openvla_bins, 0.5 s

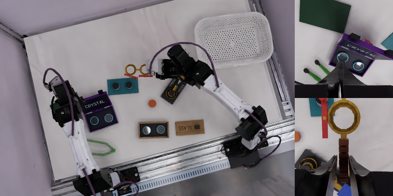R 55 -120 1166, -69 -5 72, -1 -100 -7, 15. L -296 28 1156, -30 -16 94, 73 -67 11, 0. Camera 1322, 0 -9 -100

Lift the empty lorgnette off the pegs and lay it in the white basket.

166 110 116 133 130 136 0 122 107 144 115 142 152 0
